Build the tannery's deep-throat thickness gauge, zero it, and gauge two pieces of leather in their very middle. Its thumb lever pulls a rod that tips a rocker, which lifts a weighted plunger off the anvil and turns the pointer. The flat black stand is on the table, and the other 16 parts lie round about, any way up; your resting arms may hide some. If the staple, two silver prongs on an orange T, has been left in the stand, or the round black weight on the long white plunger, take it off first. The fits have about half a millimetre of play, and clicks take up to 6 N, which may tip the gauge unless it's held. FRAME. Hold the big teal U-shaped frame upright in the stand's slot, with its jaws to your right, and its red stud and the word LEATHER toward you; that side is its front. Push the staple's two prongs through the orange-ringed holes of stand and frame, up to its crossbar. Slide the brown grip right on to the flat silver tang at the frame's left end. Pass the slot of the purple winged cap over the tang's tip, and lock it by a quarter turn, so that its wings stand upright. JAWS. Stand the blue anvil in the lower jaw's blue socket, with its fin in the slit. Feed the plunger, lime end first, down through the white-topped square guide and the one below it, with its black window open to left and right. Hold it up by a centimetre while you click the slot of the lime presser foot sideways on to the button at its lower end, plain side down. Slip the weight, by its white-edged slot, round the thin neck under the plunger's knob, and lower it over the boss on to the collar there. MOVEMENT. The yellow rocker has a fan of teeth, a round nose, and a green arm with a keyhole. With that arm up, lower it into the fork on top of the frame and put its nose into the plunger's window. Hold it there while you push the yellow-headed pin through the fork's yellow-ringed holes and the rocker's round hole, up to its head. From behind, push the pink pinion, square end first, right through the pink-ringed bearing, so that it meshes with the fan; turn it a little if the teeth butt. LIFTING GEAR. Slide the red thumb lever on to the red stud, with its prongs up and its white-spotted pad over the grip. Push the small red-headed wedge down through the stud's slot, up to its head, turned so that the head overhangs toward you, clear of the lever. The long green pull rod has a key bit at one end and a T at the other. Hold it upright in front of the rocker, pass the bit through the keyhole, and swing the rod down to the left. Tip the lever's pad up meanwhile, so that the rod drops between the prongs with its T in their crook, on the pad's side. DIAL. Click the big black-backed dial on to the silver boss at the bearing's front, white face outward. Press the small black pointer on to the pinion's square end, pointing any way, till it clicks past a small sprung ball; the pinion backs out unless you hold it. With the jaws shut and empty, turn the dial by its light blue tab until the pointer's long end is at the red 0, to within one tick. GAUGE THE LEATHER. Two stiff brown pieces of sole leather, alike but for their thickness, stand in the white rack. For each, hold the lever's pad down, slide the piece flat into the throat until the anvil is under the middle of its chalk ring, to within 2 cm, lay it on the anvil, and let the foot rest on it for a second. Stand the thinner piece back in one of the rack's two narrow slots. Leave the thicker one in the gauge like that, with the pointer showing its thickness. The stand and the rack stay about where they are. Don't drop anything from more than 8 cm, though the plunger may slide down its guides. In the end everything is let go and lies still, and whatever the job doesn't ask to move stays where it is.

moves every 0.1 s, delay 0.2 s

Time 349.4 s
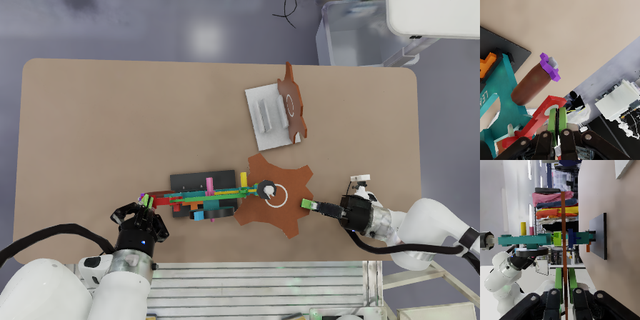C584 R550726241403498525498600501005e671654153 L458703245500576565421461546000e380617124

R487500505
R492500503
R495501503
R493503502
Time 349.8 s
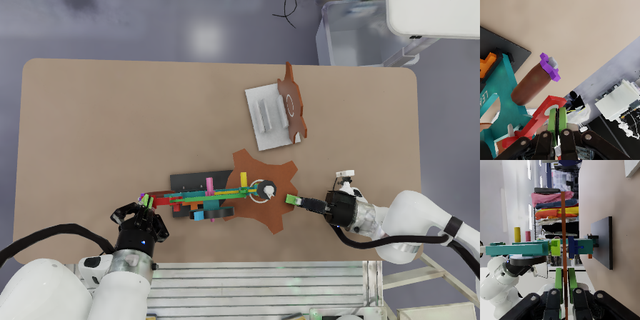C584 R543727243403498525499600501005e671659160 L458703245500576565421461546000e380617124

R492506502
R497504502 L500496500
L501492500
L501493500
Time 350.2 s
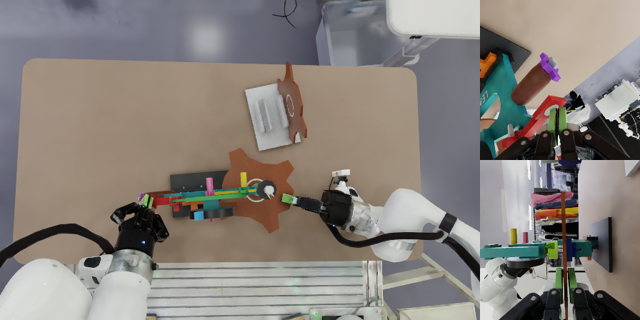C584 R541728244403498525498600501005e671661162 L458702245500576565421461546000e379618123

L501494500
L500495500
L500493500
L500492500
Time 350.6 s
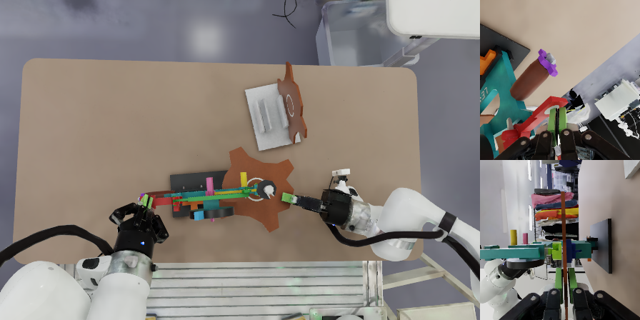C584 R541728244403498526498600501005e671661163 L458700245500576565421461546000e378618123

L501493500
L501492501
R500500499500500500514 L501495501e495501503
R500500499500500500507 Le496501503
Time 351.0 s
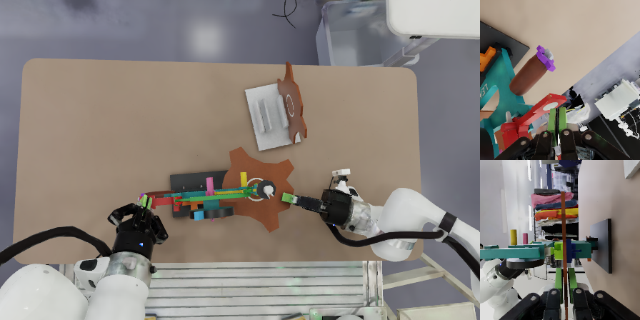C584 R541728244403498526498600501005e671661162 L458697245500576565421461546000e377618123

R500500500500500500506
L499499501
hold
hold
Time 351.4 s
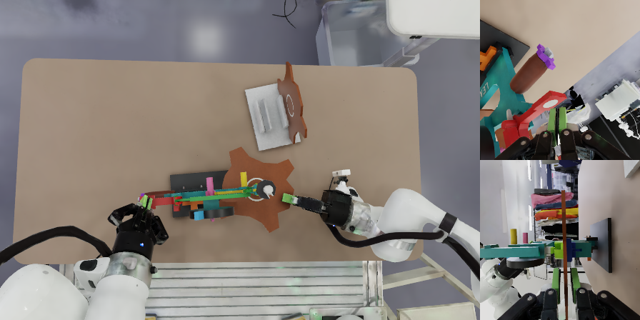C584 R541728244403498526498600501012e671661162 L459697244500577564421461547000e376618123

hold
hold
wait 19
R500500500500500500488
R500500500500500500488
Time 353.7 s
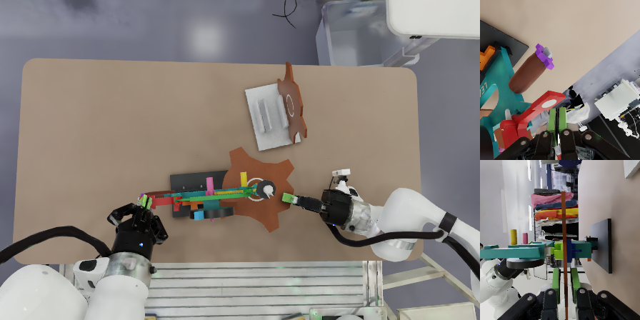C584 R541728244403498526498600501012e671661162 L458697245500576565421461546000e376618123

R500500500500500500491
R500500500500500500495
R500500499500500500495
R500500499500500500495
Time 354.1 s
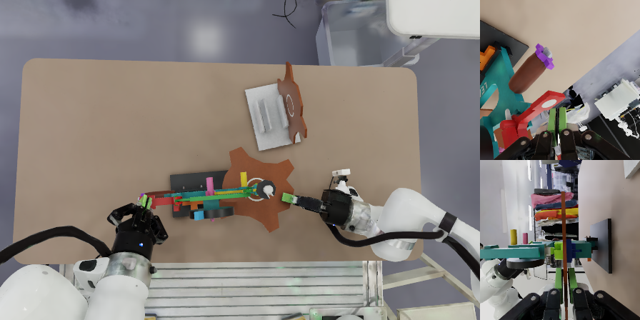C584 R541728244403498526498600501005e671661162 L458697245500576565421461546000e376618123

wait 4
L500505501
L500509501
L500510501
L500505501
R500498501 L500505500
R500496502 L499508500
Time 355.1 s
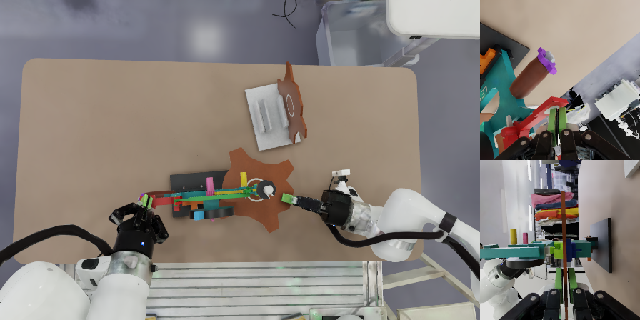C584 R541728244403498526498600501005e671661162 L458699245500576565421460546000e378618124

R500495502 L499510500
R500494502 L499510500
R500496501 L500506500
R500498501 L500504500
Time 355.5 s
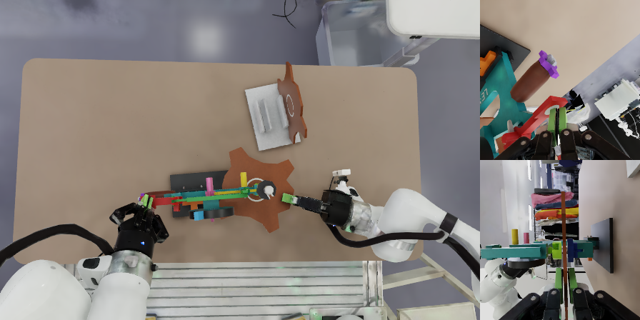C584 R541727244403498526499600501005e671660162 L458702245500576565421460546000e378618124

hold
hold
hold
hold
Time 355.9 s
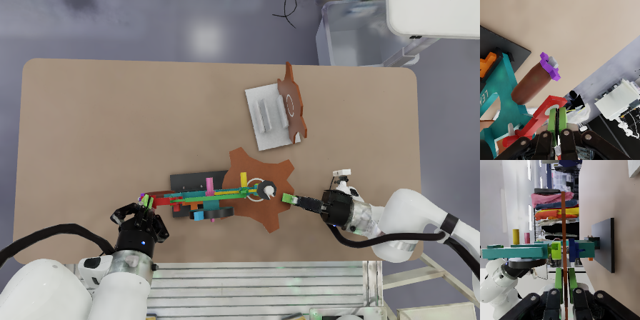C584 R541727244403498526499600501005e671660162 L458702245500576565421460546000e378618124

hold
hold
hold
hold
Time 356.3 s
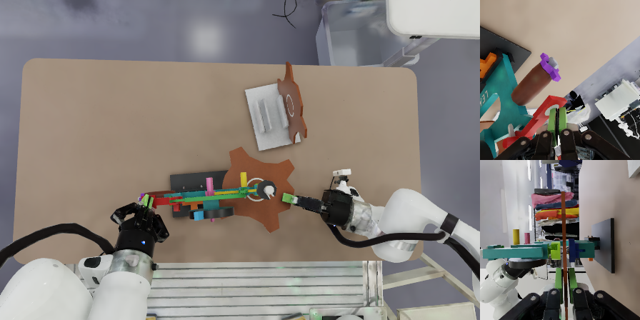C584 R541726244403498526499600501005e671660162 L458703245500576565421461546000e379618124

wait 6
R509500497
R517500495
R529500490
R535500487
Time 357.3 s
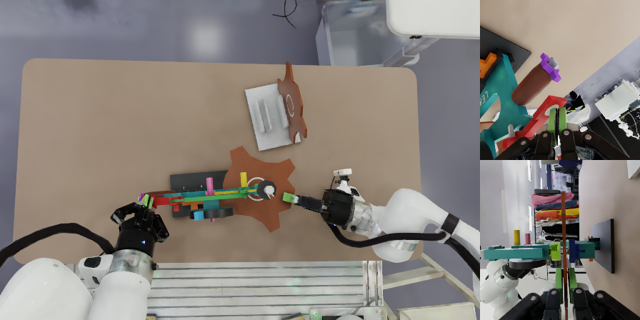C584 R543726244404499526499600501005e672659159 L458703245500576565421461546000e379618124

R524500490
R523500490
R525501489
R535501488e500490470
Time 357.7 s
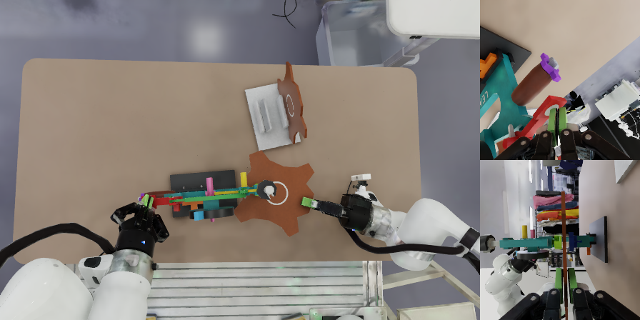C584 R555726241404498526498600501005e673654148 L458703245500576565421461546000e379618124

R538497488e500491467
R534497488499498500495
R528498490
R523492496498495498495
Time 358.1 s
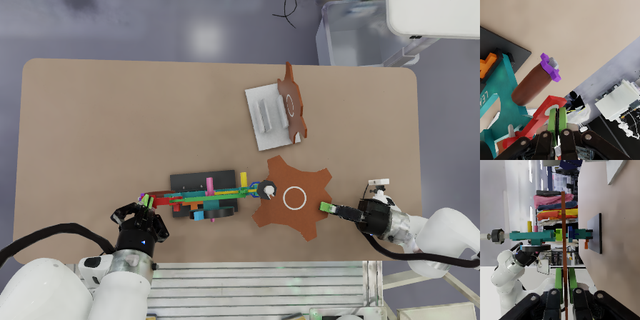C584 R569726237404498526498600501005e672650139 L458703245500576565421461546000e379618124

R520486502496494497495
R516476511494491494495
R511470515493489492495e480477506
R506465519493487490495e480479513
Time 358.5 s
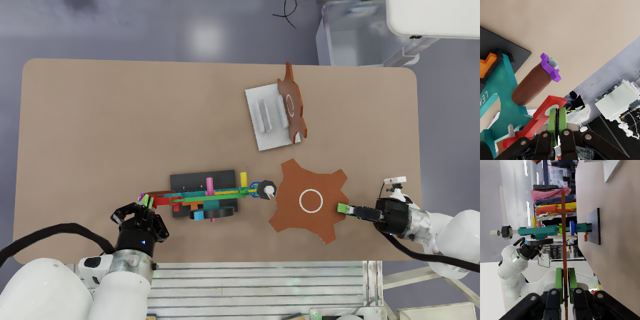C584 R577721238402502521501600497005e668645136 L458703245500576565421461546000e379618124

R506465521493487489495
R506466521493487487495
R504467521493488486495
R503468522494489486495
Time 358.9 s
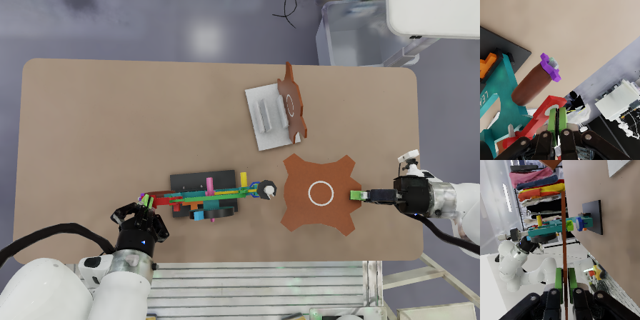C584 R580705248402520500520597488005e658635143 L458703245500576565421461546000e379618124

R503470521495489486495e486496527
R500474523496489484495e487500531
R496477525497489484495
R490481525498490484495
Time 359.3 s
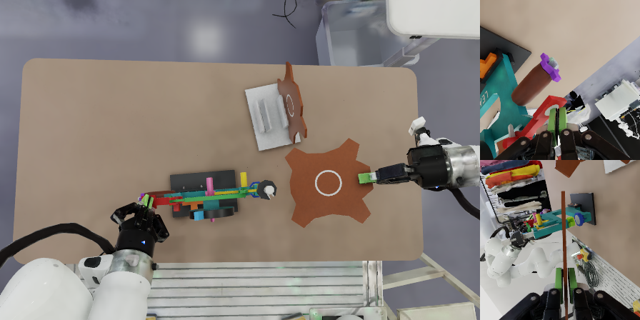C584 R580691257410540484542590487005e650632154 L458703245500576565421461546000e379618124

R489484525499491484495
R494492515499495489495
R492495516500496489495
R489497519501494486495
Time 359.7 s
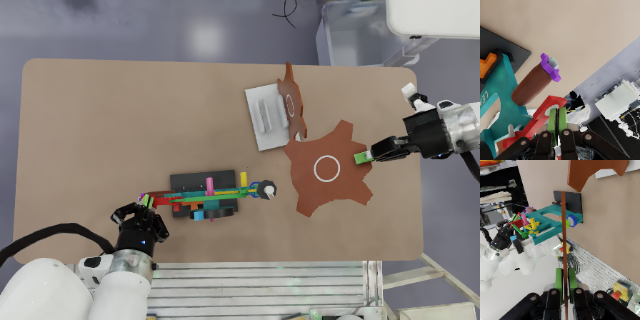C584 R575684266421556474559580493005e643633166 L458703245500576565421461546000e379618124

R487495516500495489495
R483497516501496489495
R489503517502495487495
R488500515502496489495
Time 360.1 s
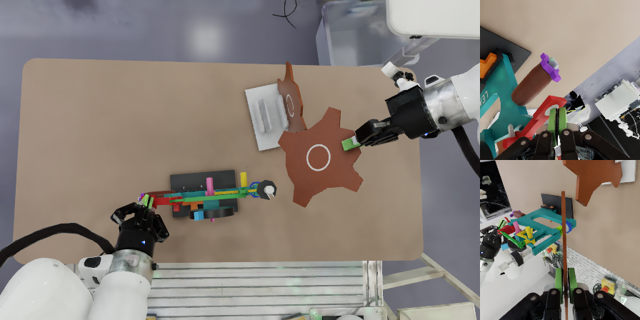C584 R568683273434569470572569499005e635636178 L458703245500576565421461546000e379618124

R479501515502496488495
R487505516505497486495
R488503513503497489495
R480504512504497489495
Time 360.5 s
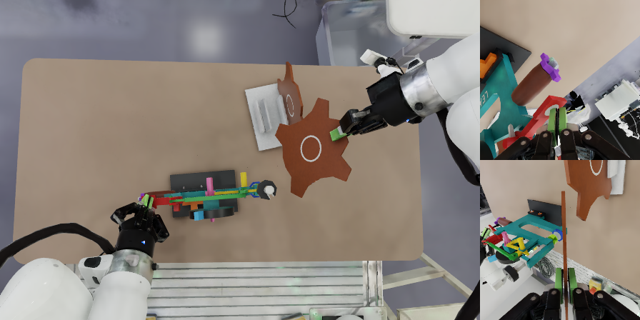C584 R561684280450581471584555507005e627639185 L458703245500576565421461546000e379618124

R487507516506497487495
R487505513505498490495
R480504512506499489495
R487505517509499487495
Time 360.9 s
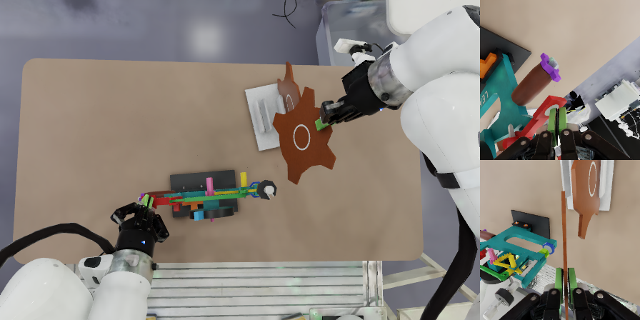C584 R550686285464590475590540515005e616641191 L458703245500576565421461546000e379618124

R487504513507499490495
R479505511507499491495
R487506519510500490495
R487505514508499491495
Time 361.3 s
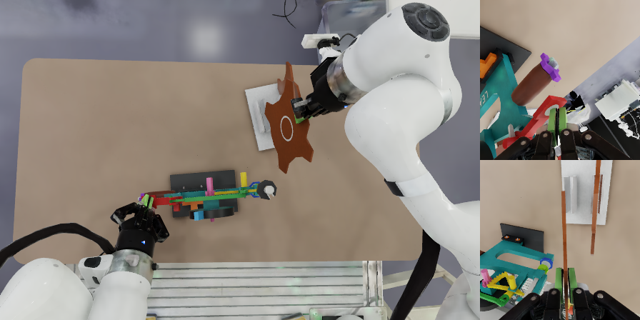C584 R544688290477596484595526519005e606643194 L458703245500576565421461546000e379618124

R482504509507500492495
R493503513508501493495
R490505514509501493495
R491503504505500495495
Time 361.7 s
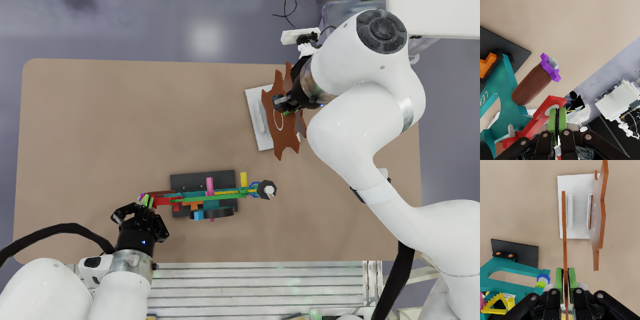C584 R538690295487599495596514522005e600643194 L458703245500576565421461546000e379618124

R498502505505500496495
R501502507505501497495
R495505506506501496495
R496504504504501497495
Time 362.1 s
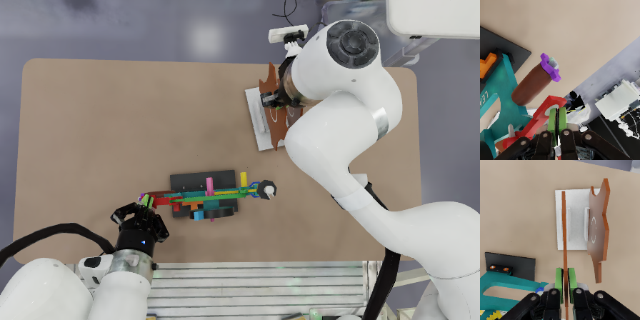C584 R533691298492600503597507523005e598643194 L458703245500576565421461546000e379618124

R501503504503501498495
R502504503
R501506502
R500505502501500498495
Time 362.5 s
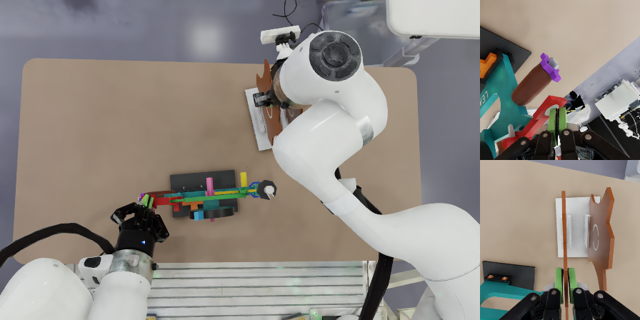C584 R531694300494600508597504523005e597643193 L458703245500576565421461546000e379618124

R502503503
R502501502
R503499501
R503498501
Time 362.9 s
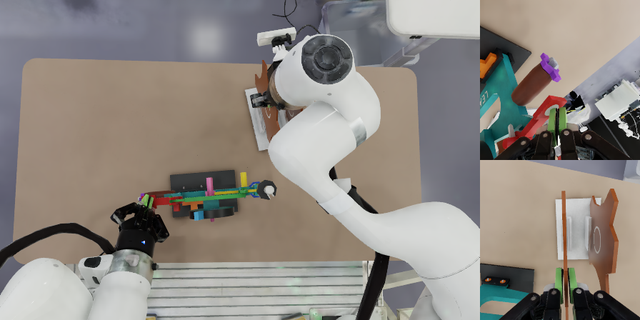C584 R530696300495600509597503523005e596643194 L458703245500576565421461546000e379618124

R503499501
R503499501
hold
hold
hold
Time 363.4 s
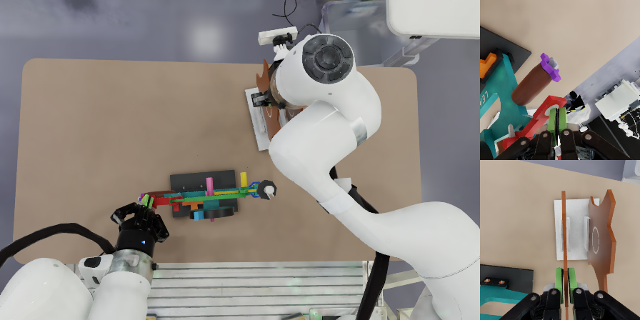C584 R531695301496600509597502523005e596643194 L458703245500576565421461546000e379618124

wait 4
R499506500
R499513501498500500495
R498521502496500499495
R499521504495500499495
R498516504496500499495
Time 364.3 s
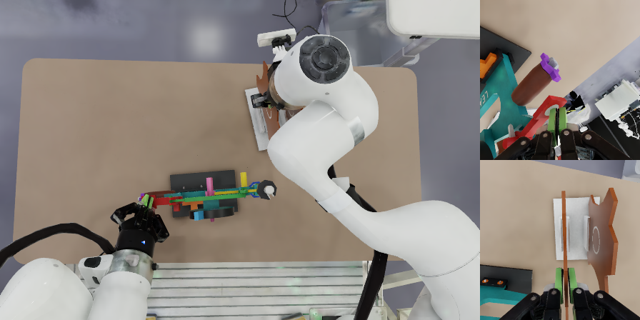C584 R531700301497600506597502523005e595645195 L458703245500576565421461546000e379618124

R499507503
R500506502499500500495
R500507501498500500495
R500509501
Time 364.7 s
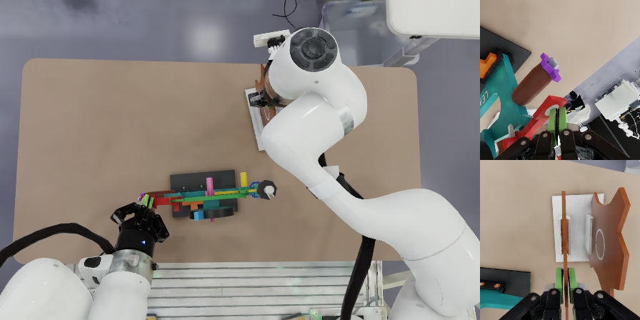C584 R530705302498600502597502523005e593650198 L458703245500576565421461546000e379618124

R499508502498500500495
R499504501
R499505501
R500507501
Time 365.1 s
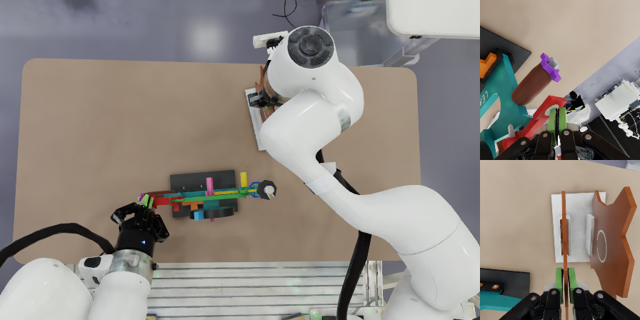C584 R530708302498600499597502522005e592652200 L458703245500576565421461546000e379618124

R500507501
R500504501
hold
hold
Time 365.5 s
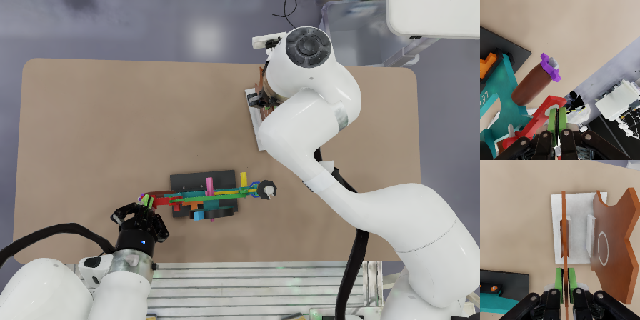C584 R530710302498600499597502523005e592653200 L458703245500576565421461546000e379618124

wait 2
R500500500500500500514
R500500500500500500514
R500500500500500500513
hold
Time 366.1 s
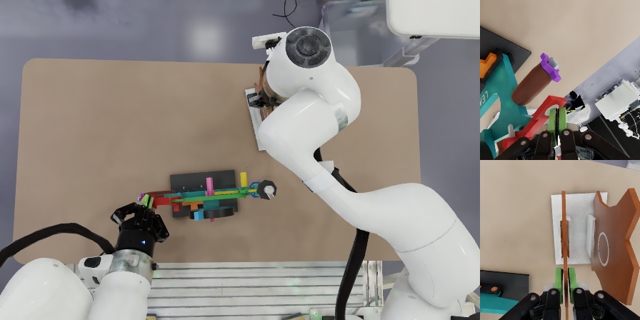C584 R530710302498600500597502522014e592653200 L458703245500576565421461546000e379618124

hold
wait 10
R500491500
R500482500
R505475500502500500500
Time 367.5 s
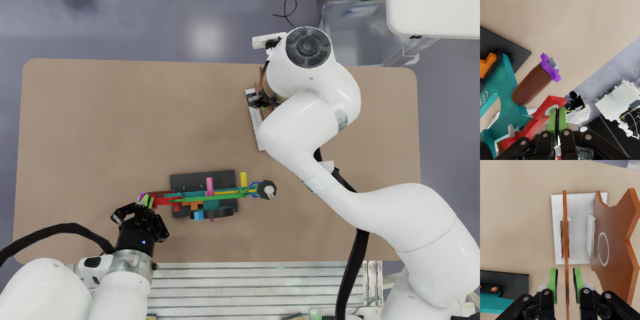C584 R530709302498600500597502522019e592652200 L458703245500576565421461546000e379618124

R510476501504499501500
R522484502508499501500
R526492502509500502500
R519500498507500502500
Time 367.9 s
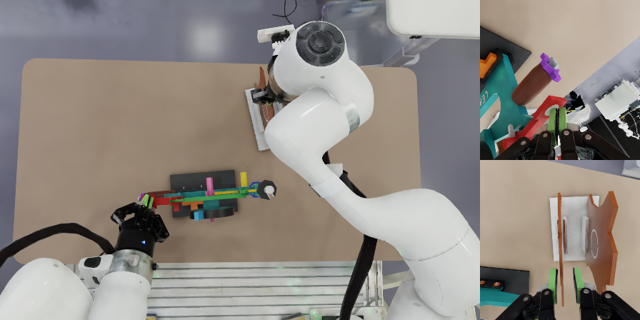C584 R534699304497600506597501523019e595647197 L458703245500576565421461546000e379618124

R513502498506500502500
R511502500506500501500
R514501500505500501500
R512501500504500501500
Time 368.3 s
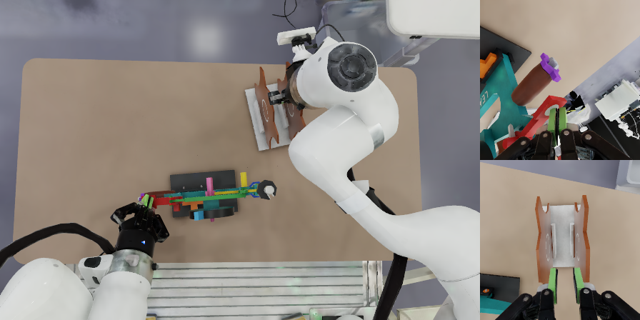C584 R542699304495599517597501523019e605638190 L458703245500576565421461546000e379618124

R508501500503500501500
R507501499503500501500
R507500500503500501500
R508500500
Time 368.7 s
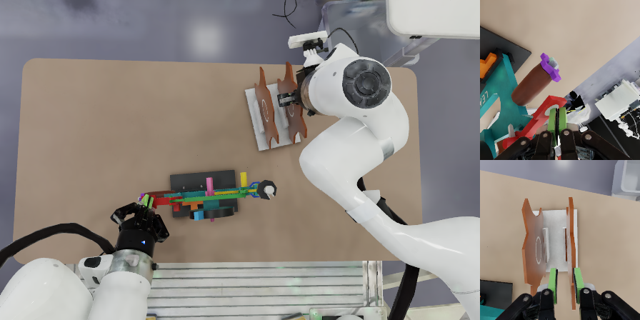C584 R546699304494597522597501523019e608634186 L458703245500576565421461546000e379618124

R507501500502500501500
R505500500
R504500499
hold
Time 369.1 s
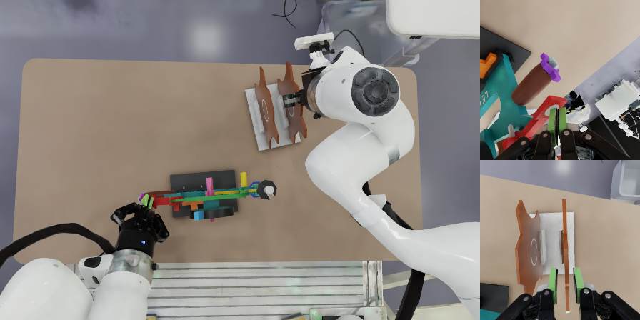C584 R548699305494597525597501523019e610633184 L458703245500576565421461546000e379618124

hold
hold
hold
hold
hold
